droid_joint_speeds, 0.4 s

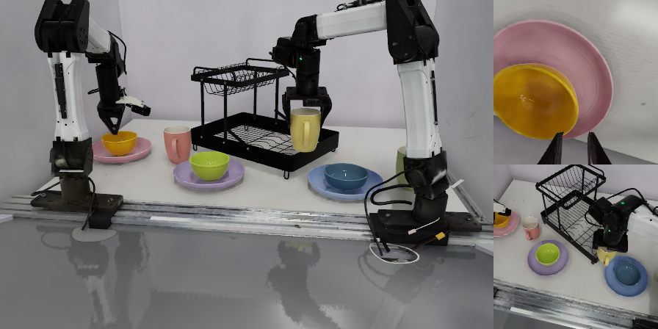R joints 51 104 93 -73 8 47, 246 -134 168, 17 -1 -98, -7 100 -2, 81. L joints 6 99 73 -58 0 80, 332 437 104, 10 2 -99, -96 -26 -10, 25. Camera -853 -112 498, 92 11 -38, 12 -99 0

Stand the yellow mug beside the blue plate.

[0.32, 0.10, 0.05, 0.02, 0.02, 0.20, 0.58, 0.00, -0.03, 0.12, -0.15, 0.00, 0.00, 0.73]
